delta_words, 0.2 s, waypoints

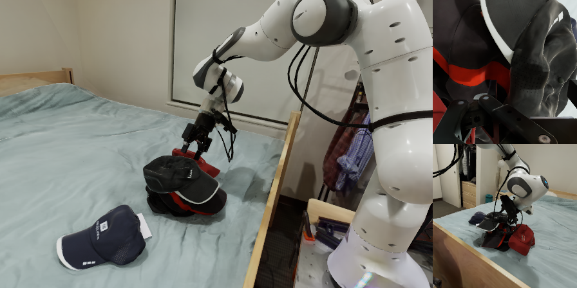R -61 395 758, -33 78 -53, -51 -62 -60, 80. Camera 565, 4 41 91, 100 -9 0

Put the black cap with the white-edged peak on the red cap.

R left 14 down 20 away 1 tipaway 2 cw 1 close 1
